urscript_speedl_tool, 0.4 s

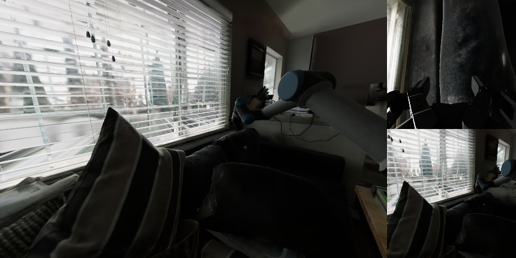R 345 246 1158, 4 77 64, 61 49 -62, 64. Camera 826, -1 21 98, 100 3 0

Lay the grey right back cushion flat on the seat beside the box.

speedl(in_tool([0.043, 0.010, 0.015, 0.03, 0.03, -0.07]), a=5)
rq_move(62)
